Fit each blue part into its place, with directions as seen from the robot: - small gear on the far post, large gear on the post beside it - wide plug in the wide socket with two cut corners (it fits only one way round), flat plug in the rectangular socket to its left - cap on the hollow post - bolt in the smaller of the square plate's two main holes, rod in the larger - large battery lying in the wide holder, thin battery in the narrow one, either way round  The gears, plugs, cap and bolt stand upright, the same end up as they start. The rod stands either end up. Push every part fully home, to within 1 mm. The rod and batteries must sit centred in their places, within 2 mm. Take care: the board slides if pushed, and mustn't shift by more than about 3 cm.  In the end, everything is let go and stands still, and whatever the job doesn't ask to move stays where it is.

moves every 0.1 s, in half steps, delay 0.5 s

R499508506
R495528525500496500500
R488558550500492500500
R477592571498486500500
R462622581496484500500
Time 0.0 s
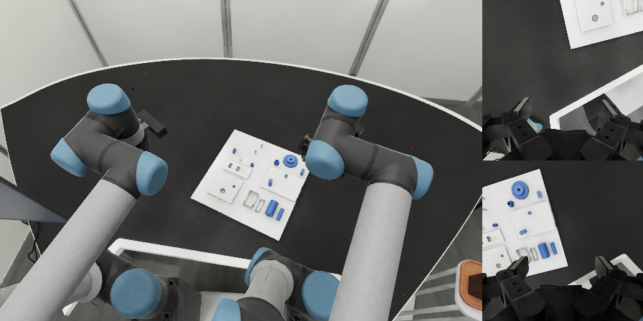C560 R556685353500600502574501433085 L431685354501600500574499433085

R445646579496482500500
R430660569496480500500
R420666554498480500500
R414662537496480500500
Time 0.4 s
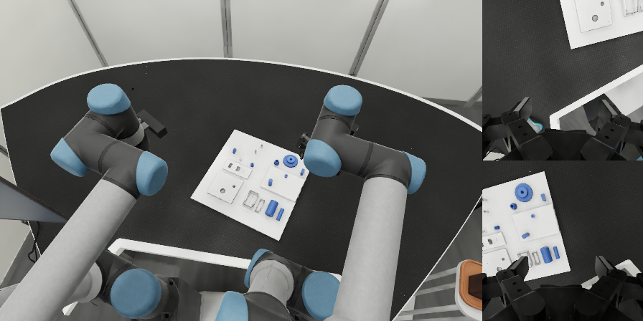C560 R555693361501600503577501436085 L431685354501600500574499433085

R416650519498482500500
R424630501496484500500
R440602491498488500500
R462566489496492500500
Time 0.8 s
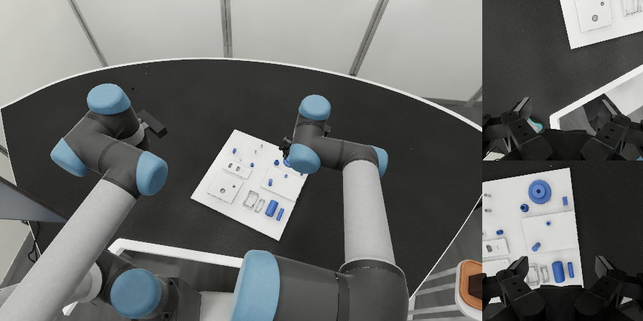C560 R543720375500600501584501446085 L431685354501600500574499433085

R483532490
R493512493
R497506492
R497506494
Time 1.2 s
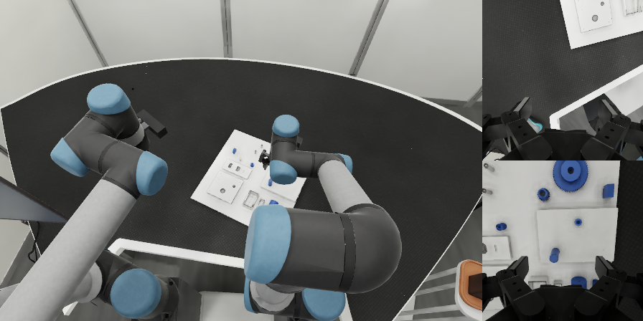C560 R530743378500600501589500455085 L431685354501600500574499433085

R499504494
R497504494
R498502496
R500502498
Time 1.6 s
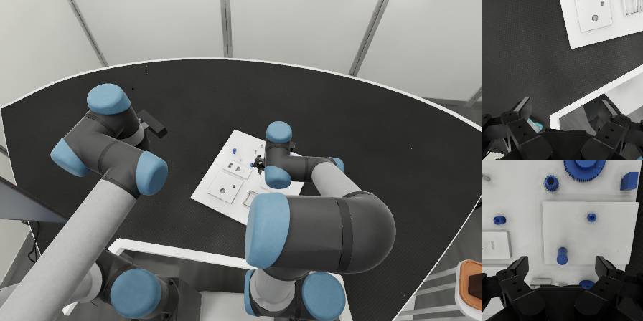C560 R528747378500600500590500456085 L431685354501600500574499433085

hold
hold
hold
hold
R500512498
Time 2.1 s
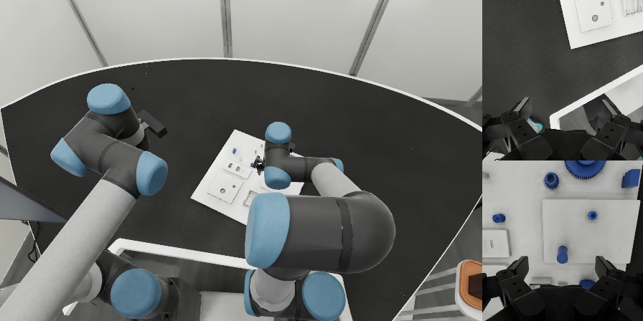C560 R528747377500600500590500456085 L431685354501600500574499433085

R500530496
R500538496500502500500
R500526498
R500508500
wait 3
R500500500500500500460
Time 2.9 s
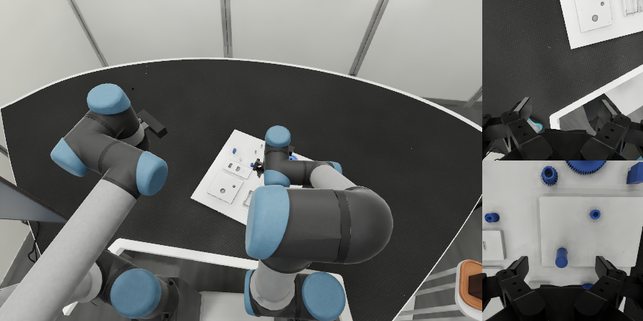C560 R528752377500600500590500456085 L431685354501600500574499433085

R500500500500500500460
R500500500500500500460
R500500500500500500460
R500500500500500500460
R500500500500500500460
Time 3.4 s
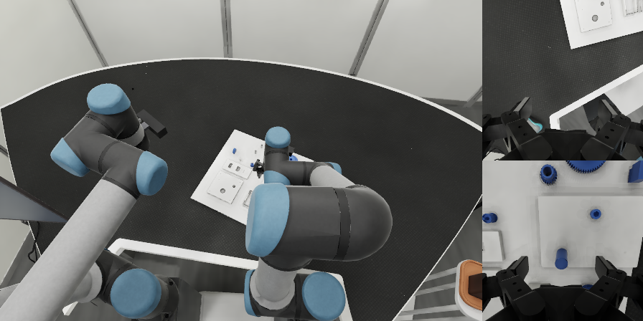C560 R528752377500600499590500456083 L431685354501600500574499433085

R500500500500500500473
R500500500500500500485
R500500500500500500485
R500500500500500500485
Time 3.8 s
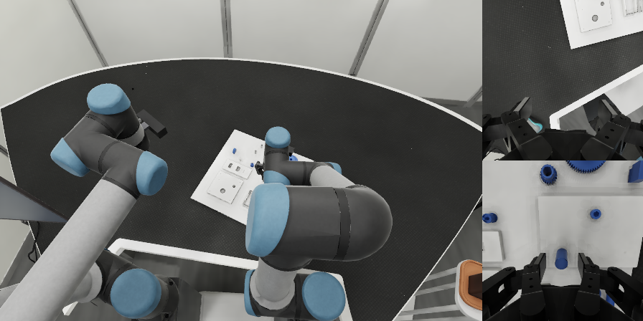C560 R528752377500600499590500456027 L431685354501600500574499433085

hold
hold
hold
hold
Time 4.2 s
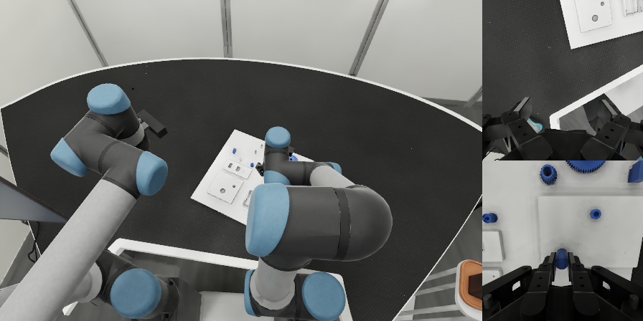C560 R528752377500600499590500456015 L431685354501600500574499433085

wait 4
R500498500
R500496502
R500492502
R500490502
R500488502
R500486502
R500484504
R500482504
R500476504
R500470504
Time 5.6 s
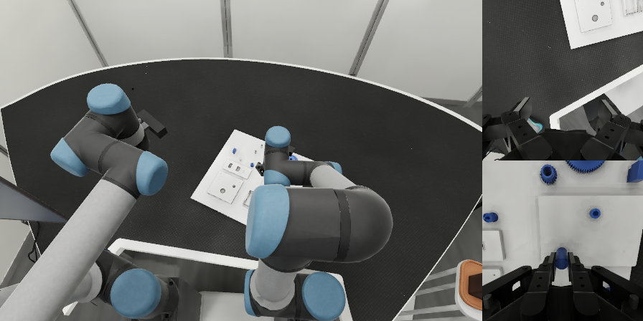C560 R527751376500600499590500456015 L431685354501600500574499433085

R500476504
R500488504
R500496504
R500496504
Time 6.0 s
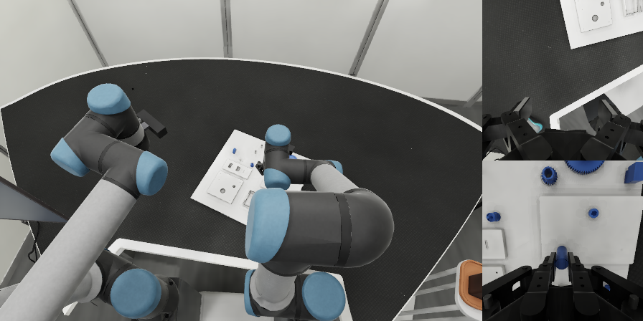C560 R527749376500600499590500456015 L431685354501600500574499433085

R500496504
R500496504
hold
hold
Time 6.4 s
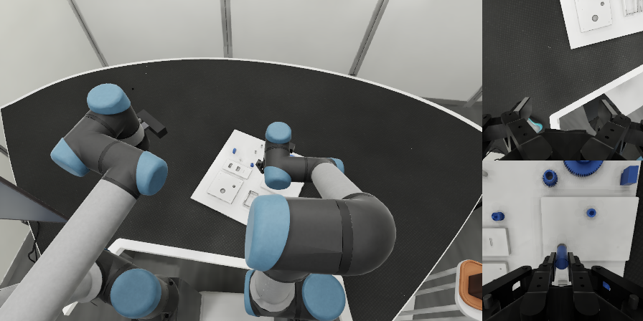C560 R527747377500600499590500456015 L431685354501600500574499433085

hold
R480500500
R428502503
R359506497
R303510486
R284514464
R305514454
R366512458
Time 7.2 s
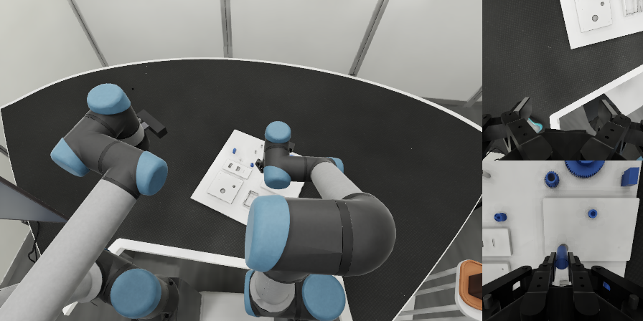C560 R524746377500600500590500455015 L431685354501600500574499433085

R437508478
R483506492
R498504498
R500504500
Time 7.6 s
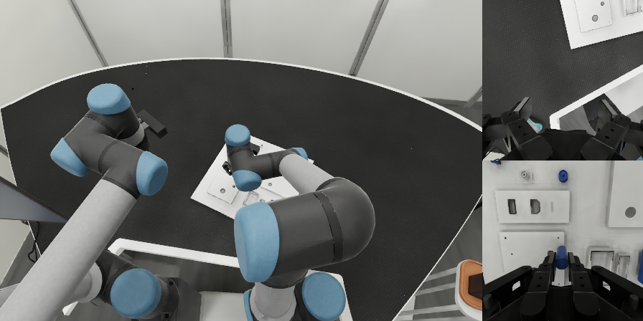C560 R488748372500600500590500455015 L431685354501600500574499433085

hold
hold
hold
hold
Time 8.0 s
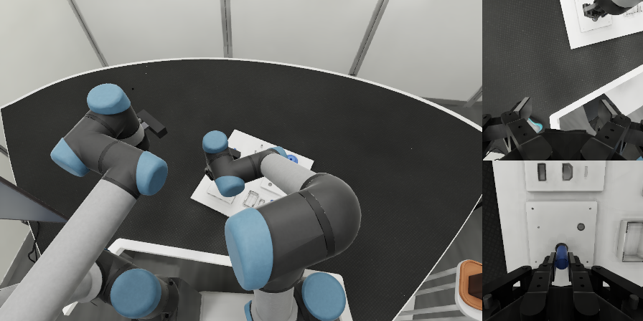C560 R480749370500600500590500455015 L431685354501600500574499433085

R500502500
R500506500
R500510500
R500508498
R500504496
R501502496
R501502496
R501502496
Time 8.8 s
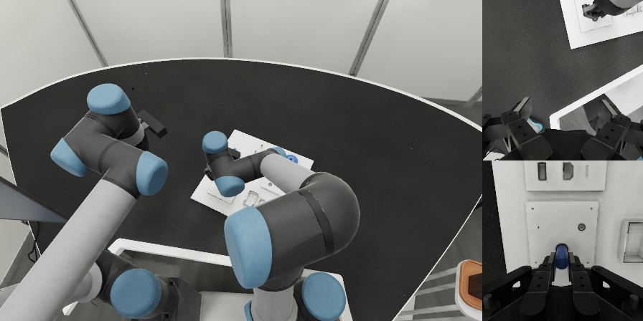C560 R480749370500600500590500456015 L431685354501600500574499433085

R501502496
hold
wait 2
R500500498
R500502498
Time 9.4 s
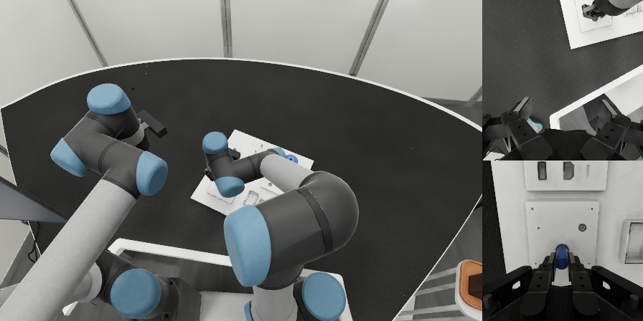C560 R480750370500600500590500456015 L431685354501600500574499433085

R500504500
hold
R500504500
R500506500
R500506500
R500506500
R500504500
R500504500
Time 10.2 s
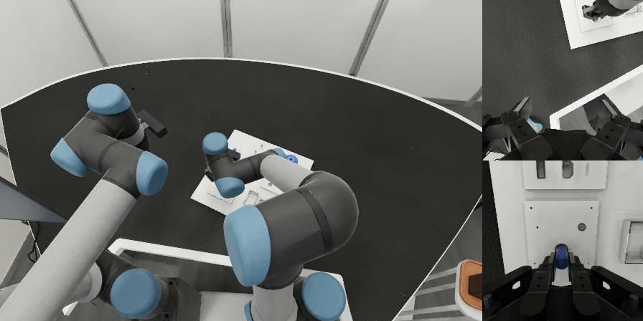C560 R480750370500600500590500456015 L431685354501600500574499433085

hold
hold
hold
R500504500
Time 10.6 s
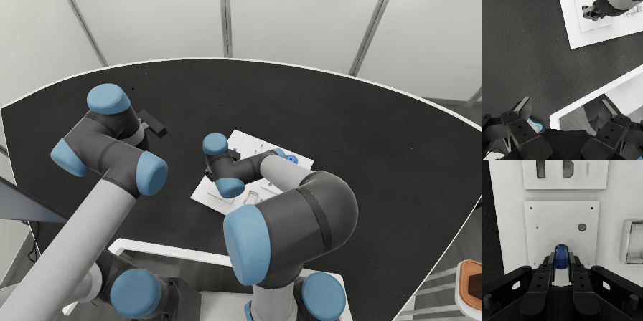C560 R480751370500600500590500456015 L431685354501600500574499433085

R500504500
R500506500
R500504500
R500504500500500498529
R500502500500500498529
R500500500500500500529
R498498500500500500519
